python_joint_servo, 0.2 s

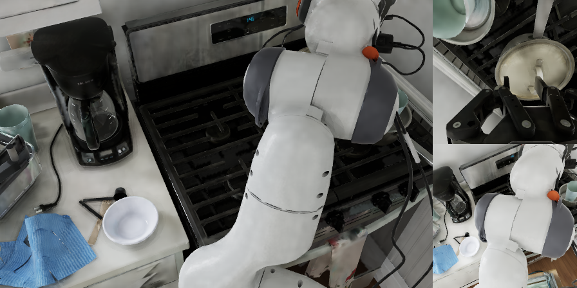R joints -33 27 -3 -87 6 131 -16, 625 -442 229, 27 -12 -96, 38 92 -1, 44. Camera -243 115 969, 64 -14 -76, -22 -98 -1
arm.servo_j([-0.580, 0.469, -0.060, -1.514, 0.101, 2.291, -0.284])
arm.gripper.move(0.044)

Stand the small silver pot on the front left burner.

arm.servo_j([-0.682, 0.360, -0.014, -1.698, 0.200, 2.378, -0.520])
